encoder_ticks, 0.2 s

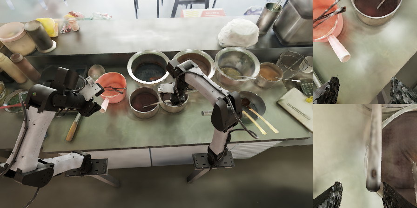R joints 29 103 94 -78 -7 -53, 289 -146 153, -3 12 -99, 99 -14 -4, 44. L joints -23 67 91 -87 9 25, 200 222 305, 37 -32 -87, -75 -65 -8, 56. Camera -193 -22 959, 50 -3 -87, -6 -100 0
2375,3223,3118,1156,1973,1442,44,1792,2806,3087,1063,2150,2336,56

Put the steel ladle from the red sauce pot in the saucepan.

2377,3228,3031,1279,1970,1455,45,1792,2806,3087,1063,2150,2336,56
